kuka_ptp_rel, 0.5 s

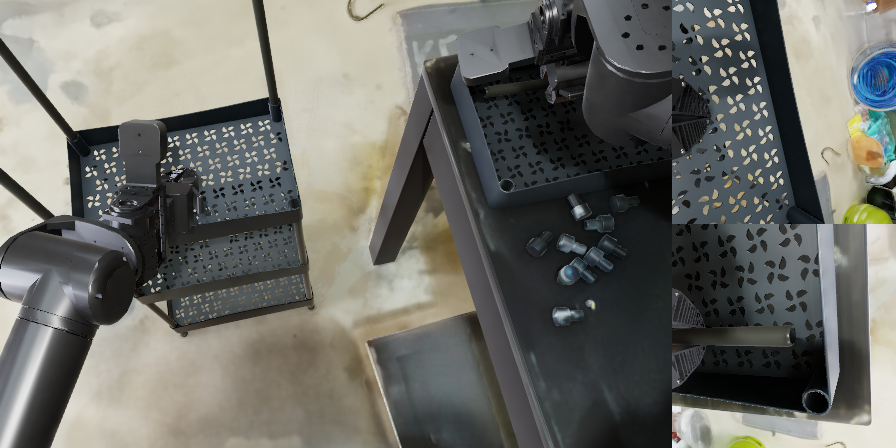R joints -74 -50 86 -93 22 43 76, 559 -331 780, 22 -21 -95, 97 7 21, 12. L joints -20 22 -26 -87 38 49 18, 564 170 610, 66 -13 -74, -19 -98 0, 0. Camera 147 -4 1467, 35 -4 -94, -12 -99 0

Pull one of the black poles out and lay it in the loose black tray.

R: PTP_REL {A1 1.11, A2 0.61, A3 0.05, A4 1.07, A5 -0.17, A6 -0.21, A7 -1.34}
R: GRIP(24.4)
